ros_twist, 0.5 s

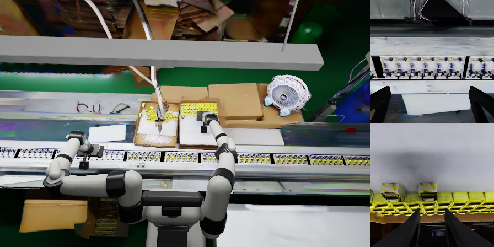R 648 -160 41, 62 1 -79, 0 100 1, 28. L 308 479 119, 0 1 -100, -1 100 1, 89. Camera -111 -29 1288, 48 -1 -88, 2 -100 2

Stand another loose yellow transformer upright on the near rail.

right_twist: {linear: {x: -0.002, y: -0.001, z: -0.001}, angular: {x: 0.00, y: -0.01, z: 0.03}}
right_gripper: {position: 0.037}
left_twist: {linear: {x: 0.000, y: 0.000, z: 0.000}, angular: {x: 0.00, y: 0.00, z: 0.00}}
left_gripper: {position: 0.089}
